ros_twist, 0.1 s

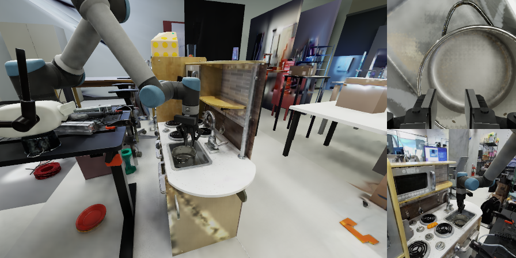R 628 -167 55, -3 3 -100, -83 55 5, 24. Camera 481 -802 405, 24 89 -39, 97 -26 0

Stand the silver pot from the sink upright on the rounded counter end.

twist: {linear: {x: 0.020, y: -0.024, z: -0.032}, angular: {x: 0.03, y: 0.04, z: -0.18}}
gripper: {position: 0.024}
